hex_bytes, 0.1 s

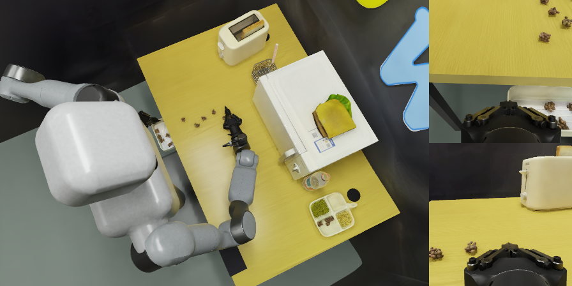R 52 1356 528, -31 26 91, 95 0 32, 0. L -275 1413 479, 63 74 24, 41 -5 -91, 1. Camera 1361, 0 97 25, 100 0 0

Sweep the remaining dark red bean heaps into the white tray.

8037B780A82E80D7F3FFF800800800800800800FFF
